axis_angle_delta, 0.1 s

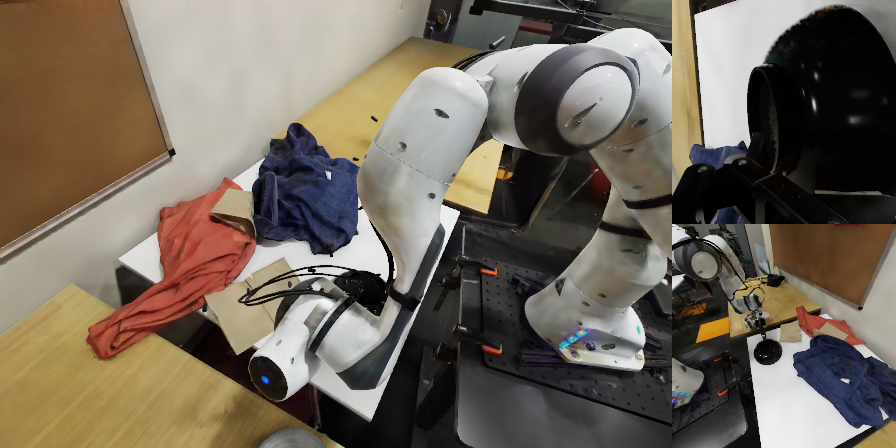R 437 74 59, -23 -81 -54, 12 53 -84, 87. Camera 408 506 719, 15 -71 -69, -96 -28 8

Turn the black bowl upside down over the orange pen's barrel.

position: 0.3 0.4 -1.2; rotation: 0.65 -0.73 -0.21 2.1; gripper: 8.8
